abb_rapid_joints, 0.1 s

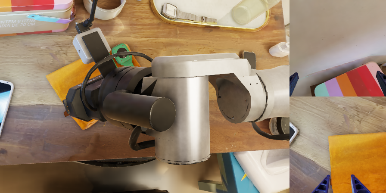R joints -60 -11 71 -104 -32 81 -17, 262 151 63, 29 36 -89, 45 -87 -21, 29. L joints -15 46 29 -132 59 88 83, 439 313 322, 79 -23 -57, -28 -96 0, 103. Camera 141 211 699, 16 -27 -95, -5 -96 27
T_ROB_R: MoveAbsJ [-59.7,-11.0,71.3,-103.7,-32.1,81.0,-17.3], vmax, fine, tool0;
T_ROB_R: g_MoveTo 28.8;
T_ROB_L: MoveAbsJ [-14.6,46.4,29.4,-131.8,59.3,88.0,83.3], vmax, fine, tool0;
T_ROB_L: g_MoveTo 103.4;

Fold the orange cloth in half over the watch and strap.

T_ROB_R: MoveAbsJ [-59.8,-10.8,71.3,-103.6,-32.1,81.0,-17.3], vmax, fine, tool0;
T_ROB_R: g_MoveTo 27.5;
